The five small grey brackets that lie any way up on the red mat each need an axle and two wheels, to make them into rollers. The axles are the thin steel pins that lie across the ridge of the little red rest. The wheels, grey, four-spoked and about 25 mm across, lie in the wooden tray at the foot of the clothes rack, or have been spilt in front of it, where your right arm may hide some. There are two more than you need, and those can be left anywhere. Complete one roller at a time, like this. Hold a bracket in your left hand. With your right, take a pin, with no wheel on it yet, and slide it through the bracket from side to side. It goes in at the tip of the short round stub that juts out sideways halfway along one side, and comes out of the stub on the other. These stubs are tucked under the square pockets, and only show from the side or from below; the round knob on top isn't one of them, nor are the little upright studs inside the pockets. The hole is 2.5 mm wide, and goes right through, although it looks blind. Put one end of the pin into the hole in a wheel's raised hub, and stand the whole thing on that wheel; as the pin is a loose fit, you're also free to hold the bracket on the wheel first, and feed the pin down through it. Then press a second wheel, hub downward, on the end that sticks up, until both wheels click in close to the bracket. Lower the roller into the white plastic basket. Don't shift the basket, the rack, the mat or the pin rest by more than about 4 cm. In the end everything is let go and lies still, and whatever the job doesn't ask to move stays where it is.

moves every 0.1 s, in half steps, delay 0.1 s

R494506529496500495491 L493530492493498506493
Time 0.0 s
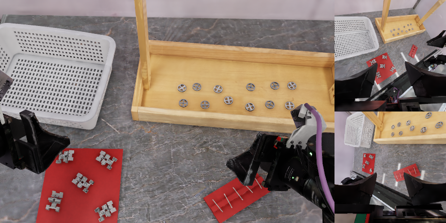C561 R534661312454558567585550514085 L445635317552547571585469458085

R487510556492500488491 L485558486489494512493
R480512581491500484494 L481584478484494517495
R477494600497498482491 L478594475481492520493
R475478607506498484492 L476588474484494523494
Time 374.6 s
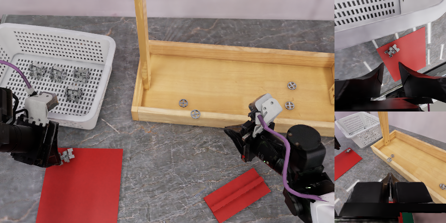C561 R526676336437526574577507563000 L428696328533589532591479465045

R465414544543496519500 L516498518525544493500
R469422536536498515500 L515496516522538491500
R472426531530498510500 L517498516519530492500
R474426526528498509500 L517500514519538492500
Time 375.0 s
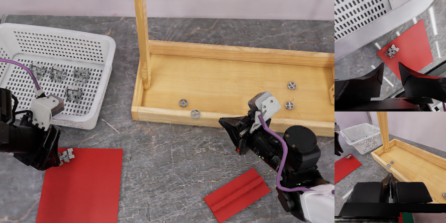C561 R524675340436515575576505564000 L429696328537588531584482449045

R481430522528500509500 L518500513521546494500
R485436519525500507500 L518502513523556493500
R486442517521500506500 L518500511525560493500
R486446515521500506500 L518498513527562492500
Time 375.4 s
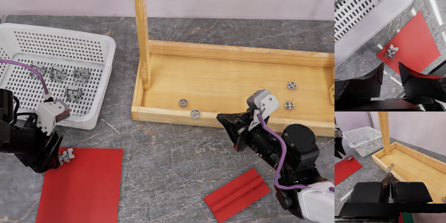C561 R523672341435512575576504565000 L429698327541587527573486434045

R487448514518500505500 L519496515529564493500
R493460510514500504500 L520492517529566493500
R500478506507502502500 L520490519529566493500
R502492501 L519486522524548491500
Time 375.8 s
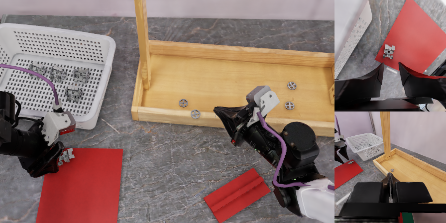C561 R521667343434505575575501566000 L430701325546587520553491416045

L518484520519532488500
L518482520517518487500
L518482520514512485500
L518482520513508486500
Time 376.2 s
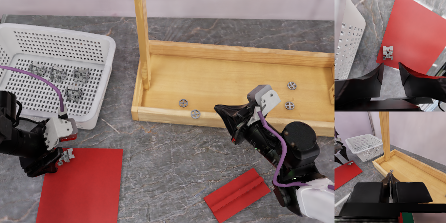C561 R521666343435504576576500565000 L430701325548586516540495408045

L518482520513506486500
L516482518509504487500
R499504498 L513486515507504490500
R499506498 L510490512507502494500
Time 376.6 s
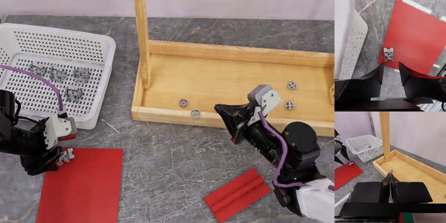C561 R521665343435503576576500565000 L431700326552584518537497407045

R499506498 L505498503
R501508498 L502502499
R502506499
R501508498
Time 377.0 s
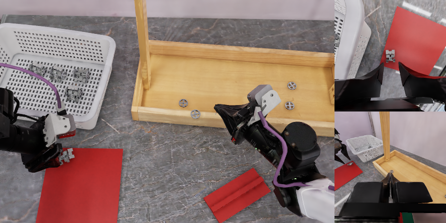C561 R521665343435503576576500565000 L432698328554582519537498407045

R501506498 L499504496
R501506498 L501504496
R501506498 L500504494
R501506498 L500504494
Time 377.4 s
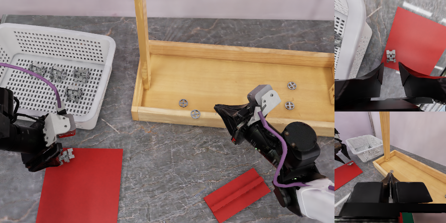C561 R521665343435504576576500565000 L432698328554582520537499407045

R500504500 L500504494
L499500496
hold
hold
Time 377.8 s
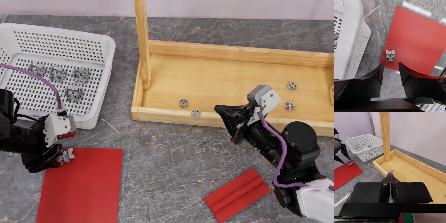C561 R521666343435504576576500565000 L432699327554582519537498407045

hold
L498456499
L493412498
L492390500494494502500
L490388503492486500500
L493432490477474499500
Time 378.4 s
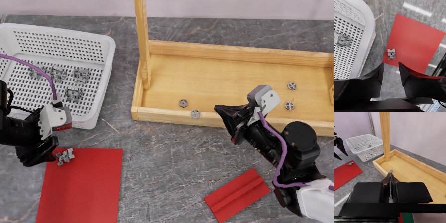C561 R521666343435504576576500565000 L432685330554581522537501407045

L493472477464464498500
L494492479458456500500
L490496488459452502500
L491498496461450503500
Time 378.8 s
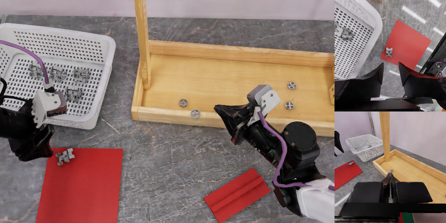C561 R521666343435504576576500565000 L432682328552583519550488414045

L489500499461448503500
L492500500462448505500
L492500502464448504500
L493500504464450506500
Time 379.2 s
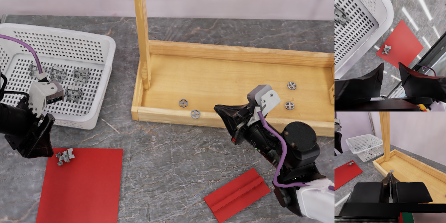C561 R521666343435504576576500565000 L431682328548586517568475432045

L492500502466448506500
L493498504466448506500
L494500502466448506500
L493498504469448507500
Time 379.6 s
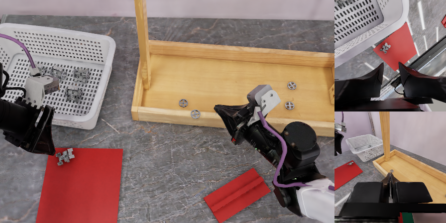C561 R521666343435504576576500565000 L430683329544589514582466454045

L493500504469448507500
L493498504469446507500
L493498504469446509500
L493500504471446508500
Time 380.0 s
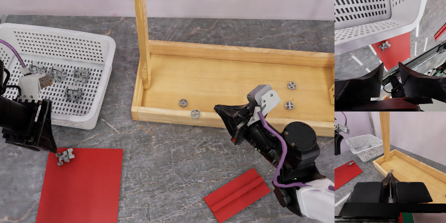C561 R521666343435504576576500565000 L430683329540591512591463480045

L493500504471446508500
L492500507472446510500
L492500507472446510500
L490500507474446510500
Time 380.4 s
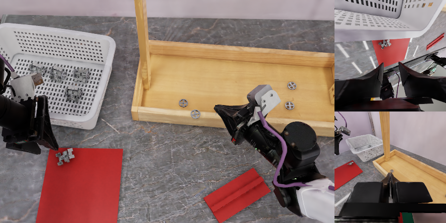C561 R521666343435504576576500565000 L429683329536593509593463508045

L491500505474444512500
L492500507476444511500
L490500507476444511500
L490500507476444511500
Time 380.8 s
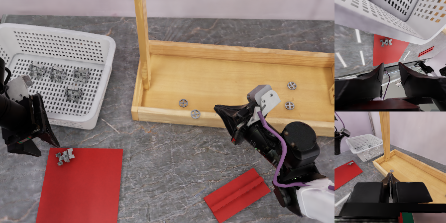C561 R521666343435504576576500565000 L428684329531595507588468535045

L490500507477444513500
L488500508477442513500
L488500508479442514500
L488500508479442514500
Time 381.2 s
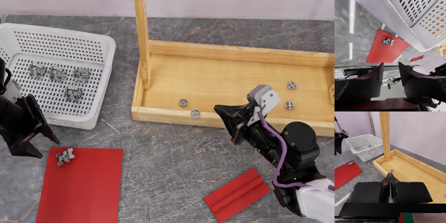C561 R521666343435504576576500565000 L427684329527596505577475559045

L488500508481442514500
L489500505481442514500
L488500503481442514500
L488498501482442516500
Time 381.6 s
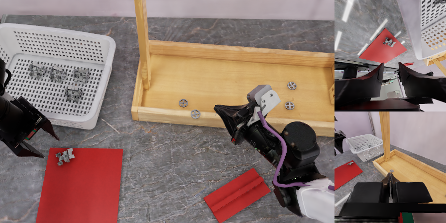C561 R521666343435504576576500565000 L426685329523597504559483579045

L489498499484442515500
L489498499484442517500
L489498497486442517500
L488498495486442517500
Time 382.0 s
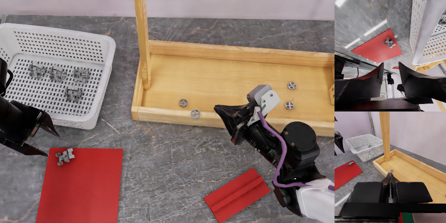C561 R521666343435504576576500565000 L425685330519598502536491593045

L487498491486440517500
L487500491487440518500
L486502489485440519500
L485502490487440518500
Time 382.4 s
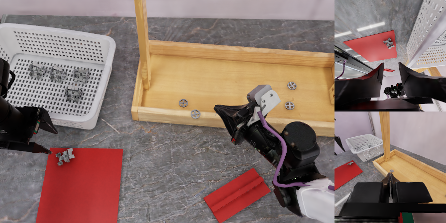C561 R521666343435504576576500565000 L425684330514599502511496599045

L483502490487440518500
L483506490489440520500
L483506490489440520500
L482532489491450519500
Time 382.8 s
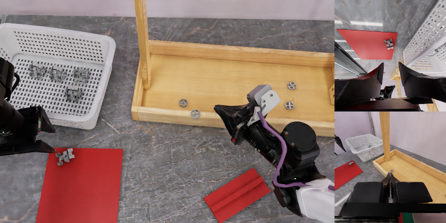C561 R521666343435504576576500565000 L425684329509600501484501599045

L478554490490458517500
L479552492494472514500
L478548504500482513500
L481544512503490512500
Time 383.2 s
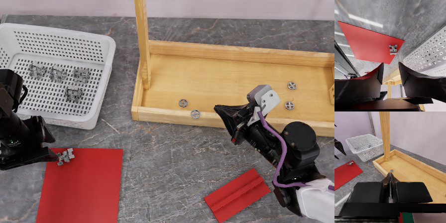C561 R521666343435504576576500565000 L424690325507600496466506594045

L480548510501496512500
L481546506500498513500
L481540506500498513500
L481536506499498511500
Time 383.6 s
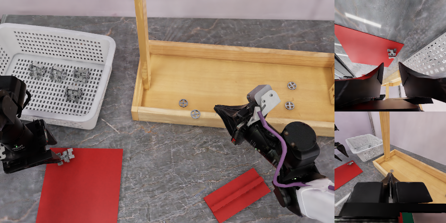C561 R521666343435504576576500565000 L424696326506600498464504593045

L482534503497498511500
L482534503497498511500
L481534499495498510500
L480532497495498510500
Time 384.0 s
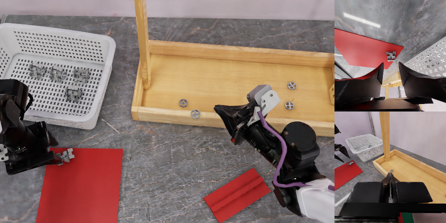C561 R521666343435504576576500565000 L424699326506600499464503593045

L481526499495498510500
L485520498496500509500
L485516498496500509500
L484514496495500510500
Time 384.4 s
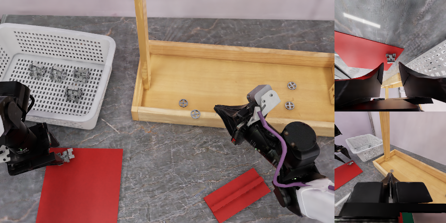C561 R521666343435504576576500565000 L424701327506600500464503593045

L484514494495500510500
L484514494495500510500
L486512496495500510500
L488508495496500507500
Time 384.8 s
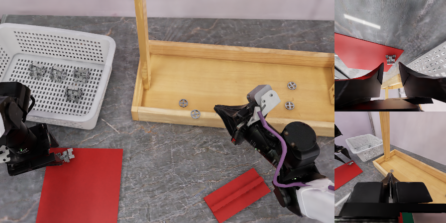C561 R521666343435504576576500565000 L423702327504600498464503593045

L493504498
L496500499
hold
hold
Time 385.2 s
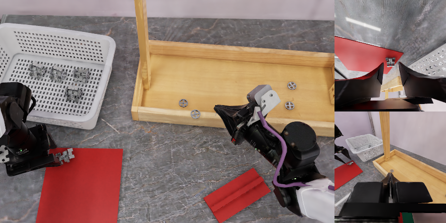C561 R521666343435504576576500565000 L421703326501600497464503593045

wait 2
L502494501506516500500
L503492503511532503500
L503488503516546504500
L501484502518554505500
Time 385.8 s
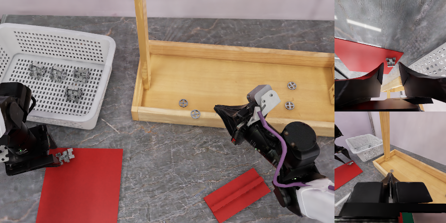C561 R521666343435504576576500565000 L421703326500600498469502595045

L501480502521558506500
L501476504523560506500
L501478504523560508500
L502480506523562508500
